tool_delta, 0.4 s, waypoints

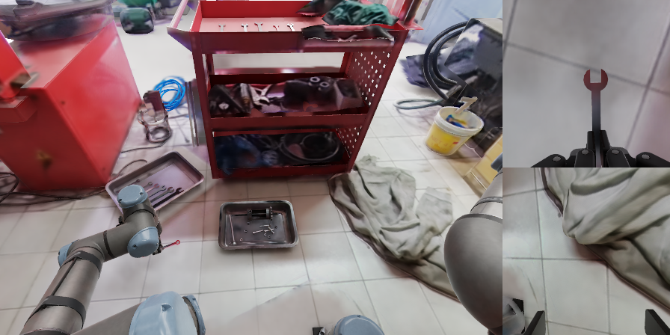R 691 688 352, -38 93 -1, 92 38 3, 88. L -328 874 419, 0 100 -1, -38 1 92, 8. Camera 959, 1 73 69, 100 -1 0

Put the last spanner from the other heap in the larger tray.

R500500500500500500500 L471534446500500479492
